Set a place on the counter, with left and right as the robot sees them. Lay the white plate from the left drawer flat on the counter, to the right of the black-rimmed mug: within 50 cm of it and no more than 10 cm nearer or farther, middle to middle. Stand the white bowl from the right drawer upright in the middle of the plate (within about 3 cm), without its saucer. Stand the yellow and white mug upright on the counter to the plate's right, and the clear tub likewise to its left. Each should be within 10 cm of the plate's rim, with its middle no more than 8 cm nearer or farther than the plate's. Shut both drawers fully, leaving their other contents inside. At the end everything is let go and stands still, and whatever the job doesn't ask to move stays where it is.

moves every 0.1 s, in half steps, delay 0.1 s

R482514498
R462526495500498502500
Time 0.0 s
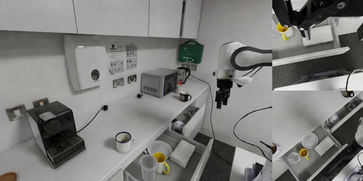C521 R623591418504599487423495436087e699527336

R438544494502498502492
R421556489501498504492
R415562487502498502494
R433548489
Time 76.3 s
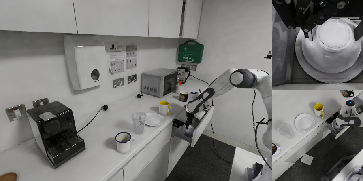C521 R624690510500600499434499424078e659550428

hold
hold
hold
hold
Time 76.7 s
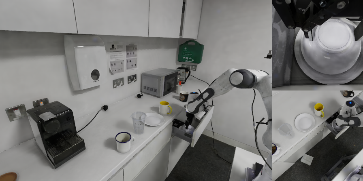C521 R623691511500600500434500425078e659550428

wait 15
R501500496500498498460
R501500496500498498460
R503502496500500500460
R503508496498500500460
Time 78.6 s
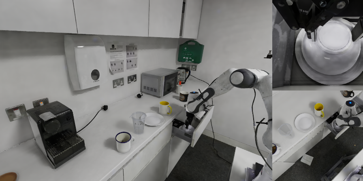C521 R623690511500600500435500424070e659549428

R503508496498500500460
R503508496498500500460
R503508496
R503508496
R503508496
R503508496
R503498496
R502488498
R500464498
R500440500
R500422500
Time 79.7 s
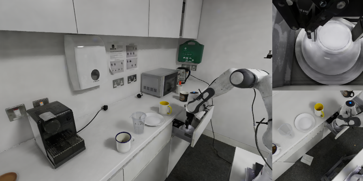C521 R623689511500600501435500424070e659549428

R498408500
R497414496
R495428491
R493448489
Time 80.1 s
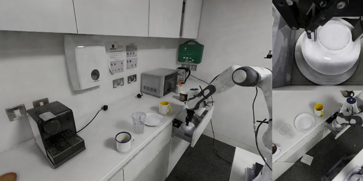C521 R624681512501600502435502424070e659545425

R494464487496502503490
R493474489496502503490
R493476491496502503490
R493476493496502503490
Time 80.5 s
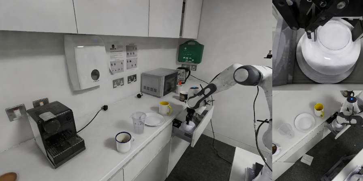C521 R624679512502600502435503424070e660544423

R493474495496502503490
R495474495
R496480497
R498488500
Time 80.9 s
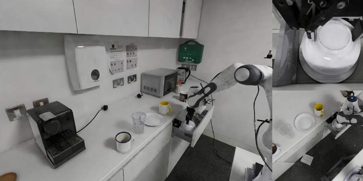C521 R623677511501600500434501425070e660543422

hold
R500504502
R500508502
R500508502
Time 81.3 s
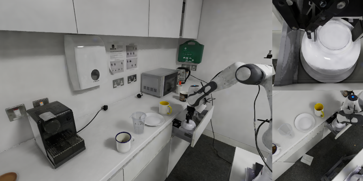C521 R623675511501600500435500424070e660542422

R498506502
R498506502
R498506502
R498506502
R497506504
R497504504
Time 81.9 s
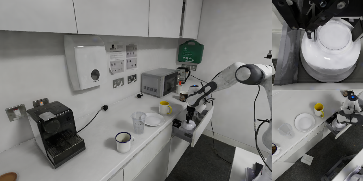C521 R623676510501600499435500424070e660542422

R497502506
R497500506
R497498506
R497498506
R497498506
R499500506
R499500504
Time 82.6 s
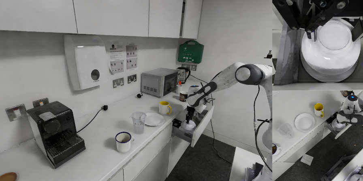C521 R623676510501600499435500424070e660542422

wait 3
R502484502
R502464500
R506426499
R511390493
R516362486
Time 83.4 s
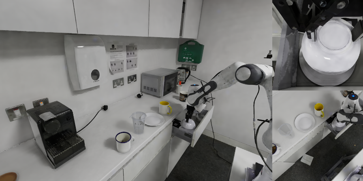C521 R622672513500600501435500424070e660541421

R519346482
R521344479
R522348475
R519354476
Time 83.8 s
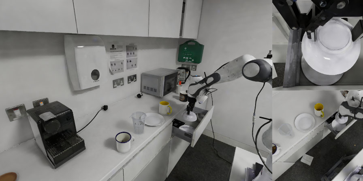C521 R623652514499600501435501424070e661534413

R519360478
R496382503
R473404525
R452448544
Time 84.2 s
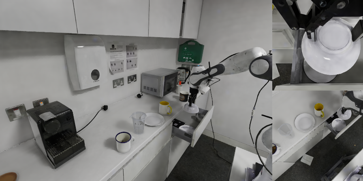C521 R623632514500600502435501424070e662529406

R440486557
R444512555
R443530561494504497490
R449530566497504496490
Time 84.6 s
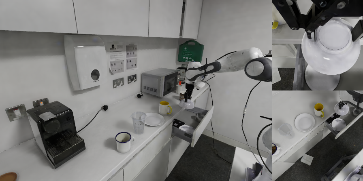C521 R614628520498600501436500423070e660533411

R455524565497504494490
R469528554499506492490
R482532542499506492490
R494534531499506490490
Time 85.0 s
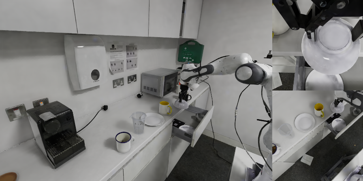C521 R606632528496600500437497423070e656541420

R501530524499504490490
R505522521499504490490
R508512515499504490490
R511510511501504490490
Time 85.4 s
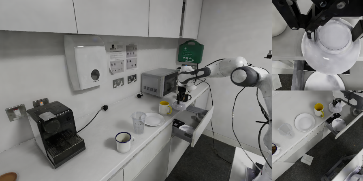C521 R603638531496600499436497423070e655545424

R515510506501504490490
R516514504502504488490
R516516504502504488490
R516516504501504490490
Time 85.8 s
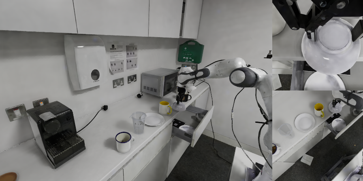C521 R603640531496600499437497423070e654547425

R513510506501506490490
R515504508503506490490
R515502508503504490490
R515502506503504490490
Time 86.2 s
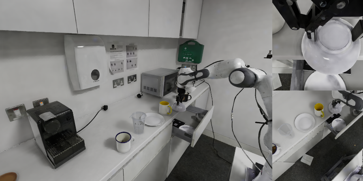C521 R603641531496600498436496423070e654547425

R513502506503504490490
R511502506503504492490
R506500503
hold
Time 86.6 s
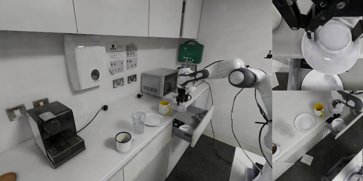C521 R604641532500600500435500424070e653548425

hold
hold
hold
R500500498498500500514
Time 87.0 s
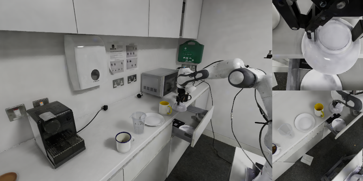C521 R605641532501600500435500424070e653548425

R500500498498500500514
R500500498498500500514
R500502498498500500509
R501504494
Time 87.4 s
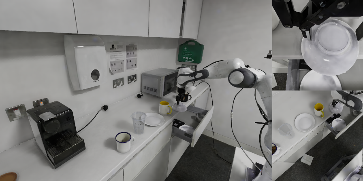C521 R605641533500600501434501424084e653548425

R501506494
R501506496
R500504498
hold
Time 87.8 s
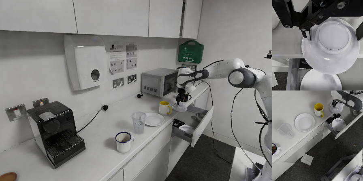C521 R605641532501600500434500424084e653548425

hold
hold
R500476498
R503452496
R523460477501504510490
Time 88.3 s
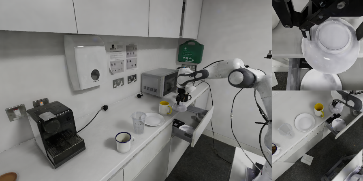C521 R605641532501600499434500425084e653547425

R544472455502510516490
R566490432501514522493
R559498435501510520500
R562506426501510520491
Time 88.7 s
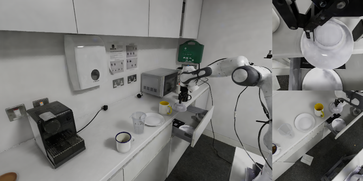C521 R610637531495600500430497428073e657543422

R559512417503510523490
R563518409505512525491
R555512421503510521500
R561512417505510521490
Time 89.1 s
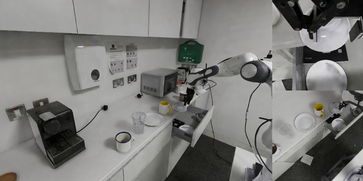C521 R618640523486599500427489433064e662536416

R561510417505512521490
R568514412507514523493
R558510425506510517500
R561512423508512517491
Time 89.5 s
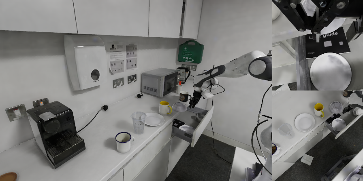C521 R627644515475597501424481438054e667531409

R561514423508514519491
R567520418507516521493
R560516431508512517500
R562520432508512515491
